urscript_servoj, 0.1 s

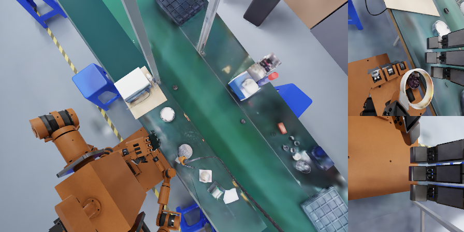R joints 108 -92 -143 -44 -47 -54 47, 111 81 -161, -16 -9 -98, -77 -61 18, 14, tips -134 -60 124, -112 -76 118, -91 -103 116, -69 -128 104. L joints -47 -81 -38 104 -42 42 -100, 182 81 38, -8 18 -98, 87 49 2, 70, tips -131 52 135, -172 141 123, -135 159 128, -110 184 116. Camera 424 53 1168, 5 8 -100, 81 -58 -1
servoj([1.8855, -1.6011, -2.4985, -0.7638, -0.8143, -0.9409, 0.8245]) # right
rq_move(224) # right
set_thumb([-0.134, -0.060, 0.124]) # right
set_index([-0.112, -0.076, 0.118]) # right
set_middle([-0.091, -0.103, 0.116]) # right
set_ring([-0.069, -0.128, 0.104]) # right
servoj([-0.8190, -1.4058, -0.6719, 1.8130, -0.7258, 0.7347, -1.7512]) # left
rq_move(108) # left
set_thumb([-0.131, 0.052, 0.135]) # left
set_index([-0.172, 0.141, 0.123]) # left
set_middle([-0.135, 0.159, 0.128]) # left
set_ring([-0.110, 0.184, 0.116]) # left

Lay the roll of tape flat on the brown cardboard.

servoj([1.8801, -1.5882, -2.5026, -0.8008, -0.8241, -0.9253, 0.8461]) # right
rq_move(225) # right
set_index([-0.113, -0.076, 0.118]) # right
set_middle([-0.090, -0.102, 0.116]) # right
set_ring([-0.069, -0.127, 0.104]) # right
rq_move(110) # left
set_index([-0.173, 0.141, 0.123]) # left
set_middle([-0.135, 0.158, 0.128]) # left
